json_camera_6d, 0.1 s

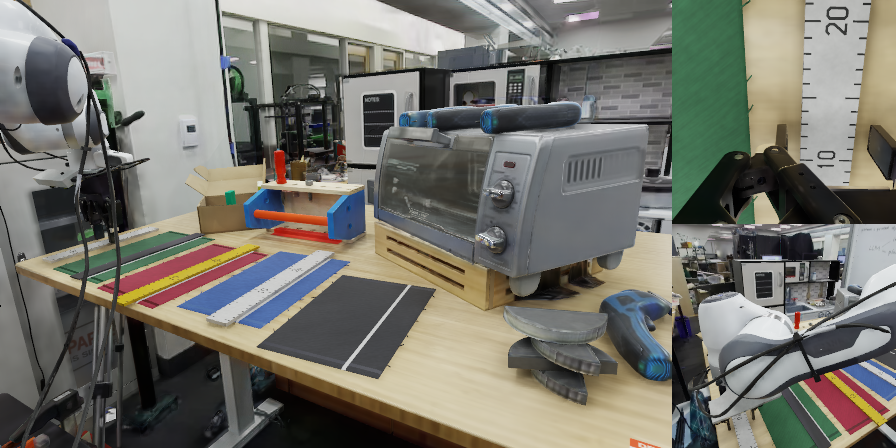R -558 34 1040, 5 96 27, -83 -10 54, 58. Camera 305, -5 -96 -28
{"arm": {"position": [-0.558, 0.034, 1.040], "rotation": [-0.550, 0.254, -0.796, -0.833, -0.105, 0.543], "gripper": 0.058}}

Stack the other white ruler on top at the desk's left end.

{"arm": {"position": [-0.557, 0.033, 1.040], "rotation": [-0.551, 0.256, -0.794, -0.833, -0.106, 0.544], "gripper": 0.058}}
